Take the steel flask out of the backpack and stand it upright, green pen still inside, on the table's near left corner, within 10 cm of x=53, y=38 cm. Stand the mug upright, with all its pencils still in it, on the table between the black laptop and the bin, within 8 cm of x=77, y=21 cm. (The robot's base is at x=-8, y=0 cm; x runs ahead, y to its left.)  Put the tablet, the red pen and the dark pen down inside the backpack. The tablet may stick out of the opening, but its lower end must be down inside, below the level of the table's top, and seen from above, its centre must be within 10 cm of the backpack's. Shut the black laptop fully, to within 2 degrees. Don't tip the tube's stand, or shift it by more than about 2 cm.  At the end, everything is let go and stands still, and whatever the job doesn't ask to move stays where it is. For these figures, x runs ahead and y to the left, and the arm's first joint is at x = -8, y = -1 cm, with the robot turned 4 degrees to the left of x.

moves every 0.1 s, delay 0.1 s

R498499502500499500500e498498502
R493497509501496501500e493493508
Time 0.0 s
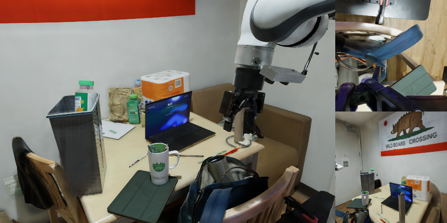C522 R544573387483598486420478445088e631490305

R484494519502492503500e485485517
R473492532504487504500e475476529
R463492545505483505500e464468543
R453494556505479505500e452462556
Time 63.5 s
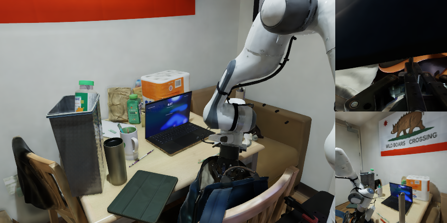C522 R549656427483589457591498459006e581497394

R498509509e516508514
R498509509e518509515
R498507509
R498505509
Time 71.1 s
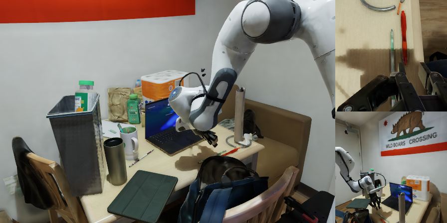C522 R548634481550581530552500415026e566500390

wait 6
R510509504
R520519510500498500500
R525525513
R525534514
R521537512499498503500
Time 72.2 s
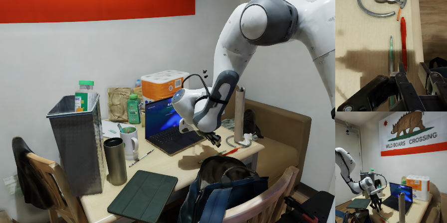C522 R554637484552580531553499415026e566502392

R516535511499498503500
R510529510499498503500
R505525510500499503500
R500522509500499503500
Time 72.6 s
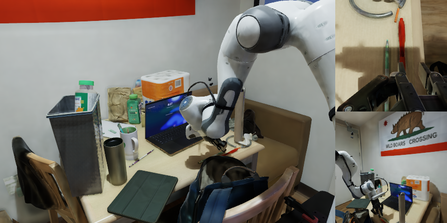C522 R560645485551580531554498416026e566506396

R498520508500499503500
R498519507500499503500
R498518507500499503500
R499517507500499503500
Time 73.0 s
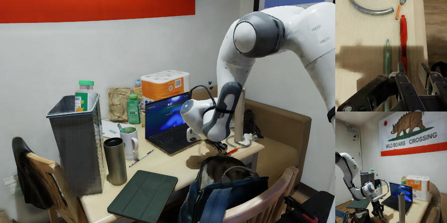C522 R560649486551580531554498416026e565508398

R499517506500500503500
R499517506500500503500
R498514506500499503500
R498511505500499503500
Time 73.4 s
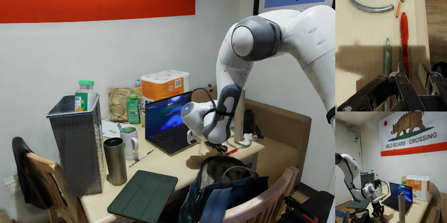C522 R561652486552580531554497416026e565510399

R497509505500499504500
R497507505500500504500
R497507504500500503500
R498507504500500503500
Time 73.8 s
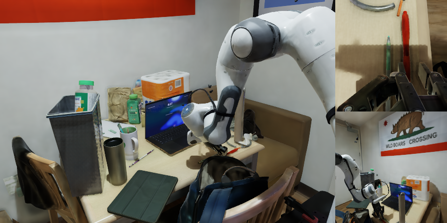C522 R561652487551580531554498416026e564511399

R498507503
R498505502
R498503501
R498501500
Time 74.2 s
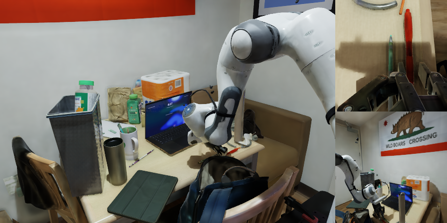C522 R561654488549581531554499416026e565512400

R498500499
R498499499
hold
hold
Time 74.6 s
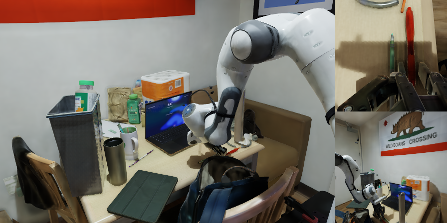C522 R560654488549582531554499416026e565512400

R502499499
R502499499
R501499499
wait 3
R501499499
R501499499
R501500499500500500490
R501501499500500500490
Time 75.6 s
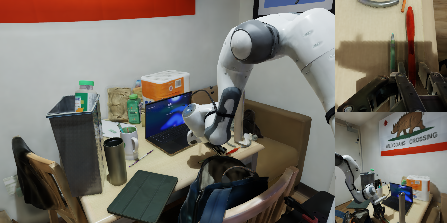C522 R560654488549582531554499416024e565512401

R501501499500500500492
R501501499
R501501499
R501501499
R501501499
R501501499
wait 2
R501501500500500500484
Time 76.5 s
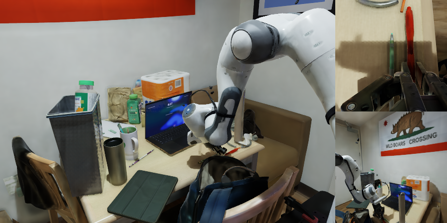C522 R560654488549582531554499416016e565512401

R500500500500500500484
R500500500500500500487
R500500500500500500490
R500500500500500500490
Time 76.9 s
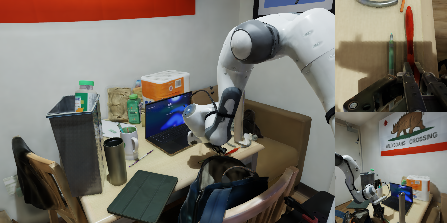C522 R560654488549582531554499416010e565512400

R500500500500500500490
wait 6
R500497500
R500493500
R500488500
R500483500
R500468500
R500455499
R501459497
R502470493
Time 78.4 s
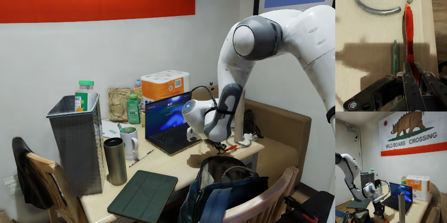C522 R560647490549581533554501416010e566509399

R502483491
R501492490497500499490
R501495491497500499490
R500495492
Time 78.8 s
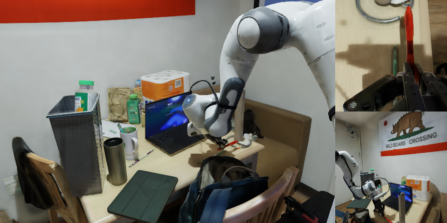C522 R560644489549581532554501416010e568506397

R499494494
R499494496
R499496498
hold
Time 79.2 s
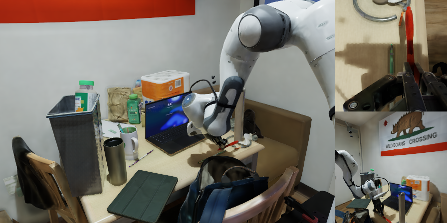C522 R560643488549581531554499416010e568505396

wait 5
R500501502
R500501502
hold
hold
R494483489495496505490
R488464477490493509490
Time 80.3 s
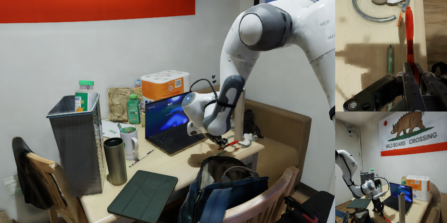C522 R560642487549582530555498416010e570502394

R483446466486490513490
R482433459484488516490
R485427455484487516490
R487427451484487516490
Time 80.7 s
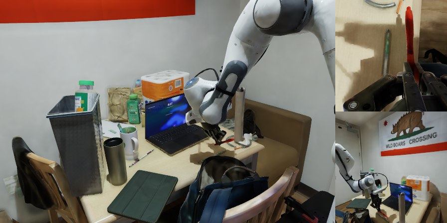C522 R552628479535592520563494422010e577493387

R488432449484487515490
R488437449483487515490
R488449450483487515490
R487458452483486515490
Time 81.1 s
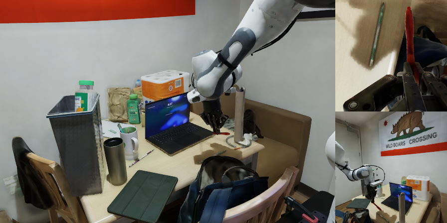C522 R547611467520598508571491431010e585483375

R487471454484486515490
R487481455484487515490
R487488457484487515490
R486492458484488515490
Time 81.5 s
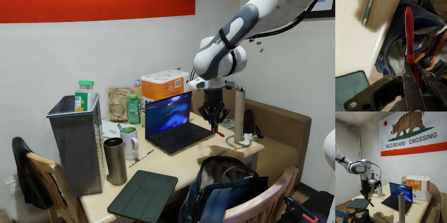C522 R541603452504599491581491442010e589479365

R486493459484488515490
R486494460484488516490
R493509469488490513490
R501523477491493510490
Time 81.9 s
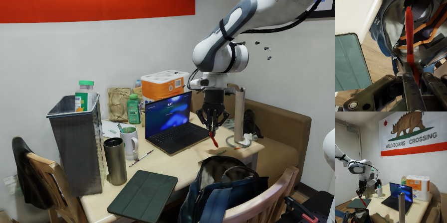C522 R535602437490595471589496456010e589478364

R507532484494495506490
R510541492497497504490
R511547500
R512551504
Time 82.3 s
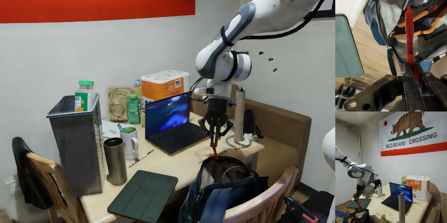C522 R538611431487592464592497460010e589480367

R509538506
R510538507
R510539508
R512545507
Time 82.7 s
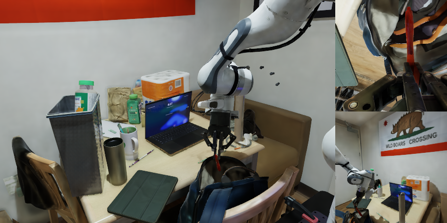C522 R540623430487592464592497461010e587482373

R510537507
R511539507
R512541507
R513544507
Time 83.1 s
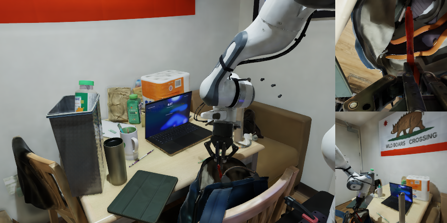C522 R543633429487592464592497461010e586485379

R511537507
R510535507
R509530508
R509527509
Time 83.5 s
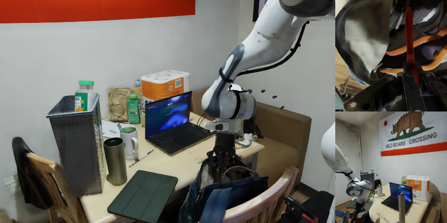C522 R545644428487592464592497460010e585489386

R508523509e507513520
R508520510e509512519
R507517510
R506516509
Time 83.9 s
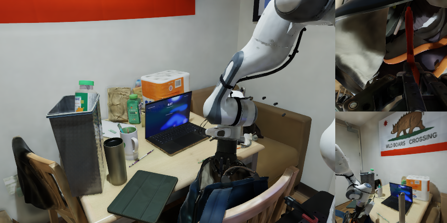C522 R547649428486592464591498459010e586492390

R505515509
R504514509
R504514509
R504511509e511509513
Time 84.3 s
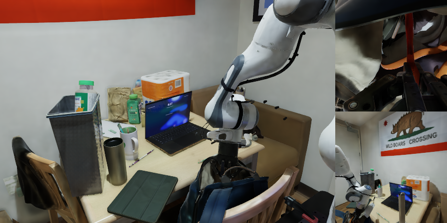C522 R548652428486592464591498459010e587494392

R503508510e511507511
R503506510
R502505510
R501504510
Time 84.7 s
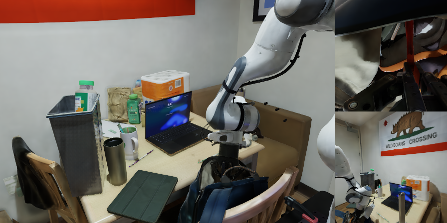C522 R549653428486592463592499461010e588495394

R500504510
R500504508
R500503506
R500502504
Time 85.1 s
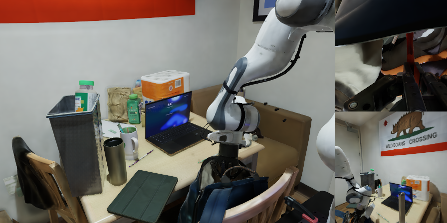C522 R549654430486593465592499460010e589495394

hold
hold
hold
hold
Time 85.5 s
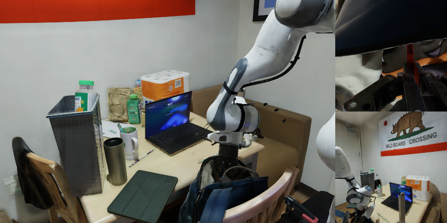C522 R549654431486593465591499460010e589496395

hold
R500499500500500500522
R500499500500500500522
R500499499500500500522
R501500499500500500512
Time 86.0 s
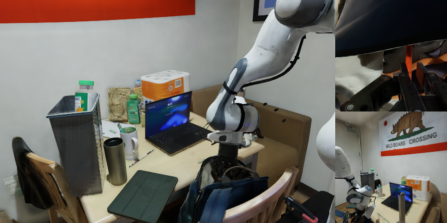C522 R548654431486593466591499460029e589496395

R501500498
R501500498
R501500498
R501500498
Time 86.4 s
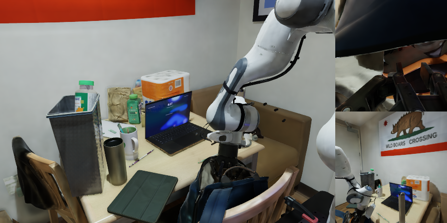C522 R548654431486593466591499460032e589496395

R501500498
R501500498
R501500498
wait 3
R496479503
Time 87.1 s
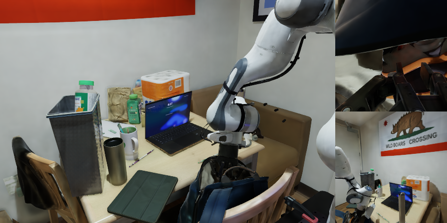C522 R549654431486593466591499460032e589494393

R492459506
R488440508
R486425509
R485419508
R486419507
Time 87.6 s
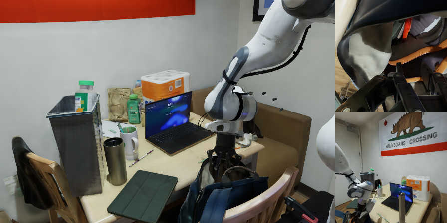C522 R545639434486593466592499460032e589489385

R486421506
R485423506
R484425506
R483425506
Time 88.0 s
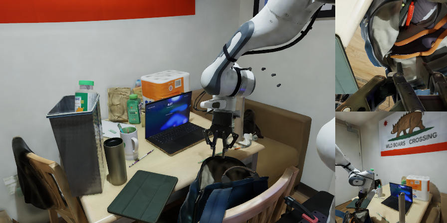C522 R542618437487593467592499460032e590482373

R483425506
R483425506
R486445504
R490465501
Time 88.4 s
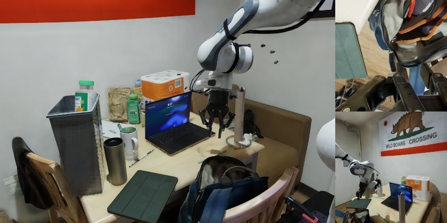C522 R538598439487594467592499460032e591479365

R493483498
R494493497497501501500
R494495497497501501500
R494495498497501501500
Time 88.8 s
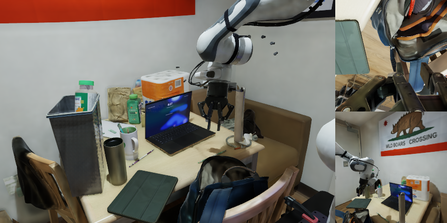C522 R538595439487594467592498460032e591478363

R494495499
R495496500
R496498501
R498500501
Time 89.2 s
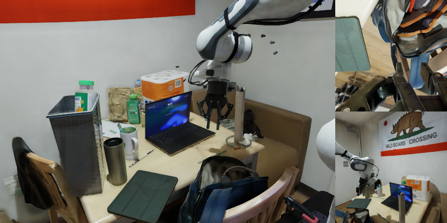C522 R537594439486593466591499459032e591478363

R499502501
hold
hold
hold
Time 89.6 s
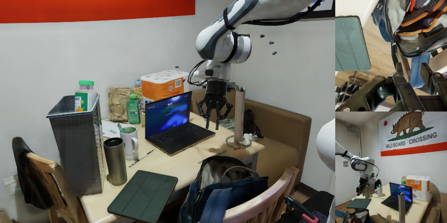C522 R536594439486593465591498459032e591478364

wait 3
Re500500499
R500500499e500500500
R498502498499501498500e499501501
R496503496499501496500e498501504
R494506494498502494500e496502506
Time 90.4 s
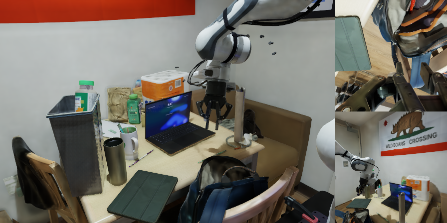C522 R535594438486593465591498458032e591478364

R493508493497502492500e494504509
R493510493497502489500e493505513
R493512493497503487500e491506515
R493513493497503486500e490507517
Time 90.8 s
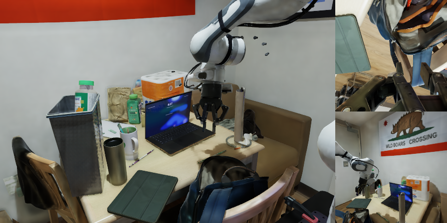C522 R532596435493593463589489456032e589479366

R492515492497504485500e488508518
R492516492498505483500e486509519
R492517492499505481500e483511520
R491518492500506479500e481512520
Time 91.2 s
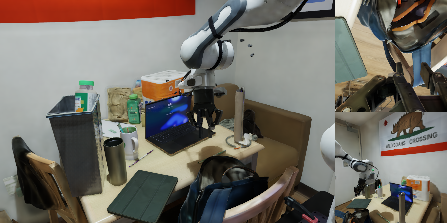C522 R529600432503592461585477452032e586481369

R490519492501506478500e478514520
R489520493503506477500e475515520
R489521494505506476500e473516519
R489522494508507475500e471518518
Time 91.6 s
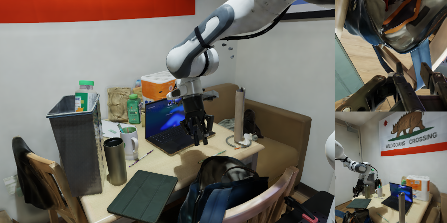C522 R525605427522590462573459445032e579484374

R488523494510507475500e468519516
R488523495513507475500e466520514
R487523496515507475500e464522512
R487523497518507475500e462523509
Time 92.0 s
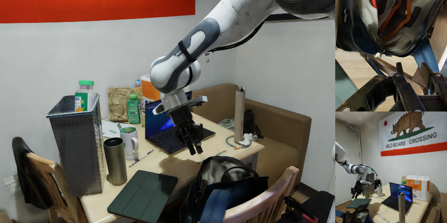C522 R520612423540586469557450435032e571489377

R486523498521507475500e459525507
R485522499524506476500e458527504
R483522499527505477500e457528500
R481521500529505479500e456529497
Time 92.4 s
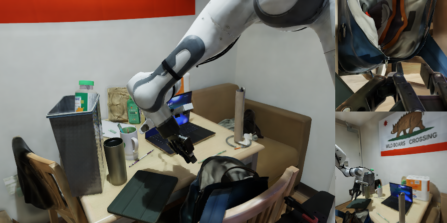C522 R516618420558580484541454421032e560495378

R479520500532504481500e455531493
R478519501534504483500e456532489
R476518501536503485500e456533486
R474517501538502488500e457534483
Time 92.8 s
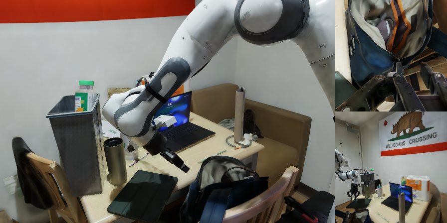C522 R509623417571570505531476408032e548503375

R472516501539500491500e459535479
R470515500540499493500e460535476
R468513498541498496500e462535473
R466512497542497499500e465536471
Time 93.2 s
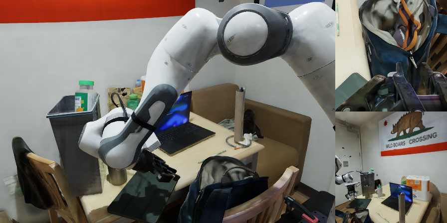C522 R500626414576558530530511405032e537511368

R465510495542495502500e467536469
R464509494541494505500e470535468
R463508492540493507500e473535466
R463506490538492509500e476535466
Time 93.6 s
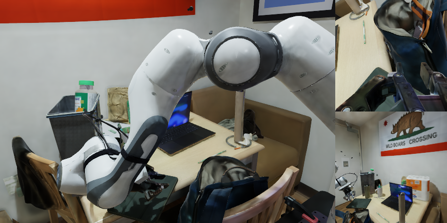C522 R491629411572546552532544416032e530519360

R462505488537491511500e479534465
R462504486535490513500e482533465
R463503485534489514500e484533466
R464502483532489515500e487532466
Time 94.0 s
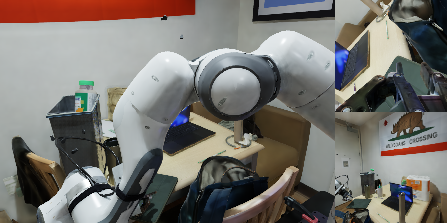C522 R479630404560530574530577444032e524528349

R466502482529488515500e489531468
R467502481527488516500e491529469
R469501481524488515500e493528471
R472501481522488515500e495526473
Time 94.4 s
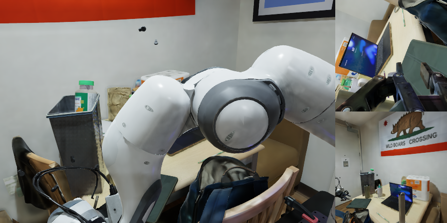C522 R470630397547517587520593470032e521535339

R474500482520489514500e496524476
R477500484518490513500e497522478
R479500486515490511500e498521481
R482501488513491510500e499518484
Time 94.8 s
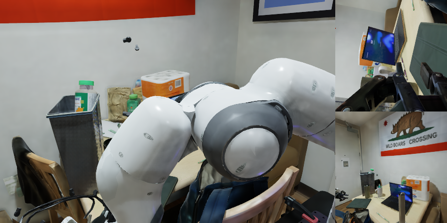C522 R463630391537509592509599487032e520539333

R486501490511492508500e499515487
R489501493509494506500e499513490
R493501497506496503500e499510493
R495501501504497501500e499508496
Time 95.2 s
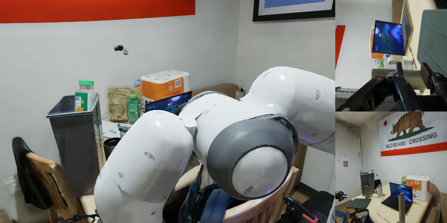C522 R459630386530503595500600497032e520543329

R497501503503498500500
R498501504
R499501503
R499502503
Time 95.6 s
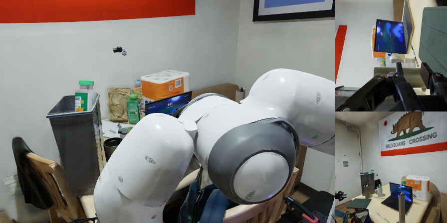C522 R459629386529502596499600498032e520544328

R499502502
R500502501
hold
hold
